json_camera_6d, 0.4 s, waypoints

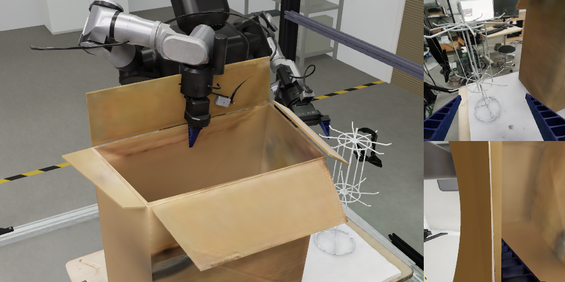R -57 7 1408, -3 83 56, 48 50 -72, 6. L 345 -10 1756, 21 69 -70, -98 12 -17, 103. Camera 1223, 0 -86 -50
{"right": {"position": [-0.057, 0.007, 1.408], "rotation": [0.878, -0.241, 0.413, 0.477, 0.502, -0.721], "gripper": 0.006}, "left": {"position": [0.345, -0.010, 1.756], "rotation": [0.029, -0.716, -0.697, -0.978, 0.123, -0.167], "gripper": 0.103}}

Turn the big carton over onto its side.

{"right": {"position": [-0.036, -0.022, 1.359], "rotation": [0.906, -0.226, 0.359, 0.420, 0.591, -0.689], "gripper": 0.000}, "left": {"position": [0.345, -0.010, 1.756], "rotation": [0.029, -0.716, -0.697, -0.978, 0.123, -0.167], "gripper": 0.103}}
